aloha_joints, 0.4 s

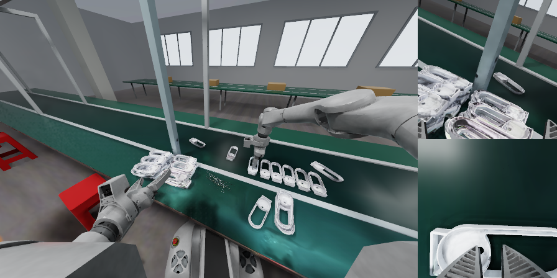R joints 23 -30 -125 -58 44 -36 55, 459 -280 20, 0 0 -100, 94 -33 0, 22. L joints 141 -17 -10 -168 -17 31 -12, 215 256 207, 94 -2 -35, 10 -95 30, 119. Base. Camera -117 26 611, 84 0 -55, 0 -100 0
[2.463, -0.299, -0.171, -2.931, -0.291, 0.538, -0.215, 0.99, 0.393, -0.520, -2.183, -1.014, 0.767, -0.635, 0.967, 0.18, 0.000, 0.000, 0.000]

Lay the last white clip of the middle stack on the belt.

[2.463, -0.299, -0.171, -2.931, -0.291, 0.538, -0.215, 0.99, 0.397, -0.521, -2.184, -1.022, 0.767, -0.637, 0.970, 0.28, 0.000, 0.000, 0.000]
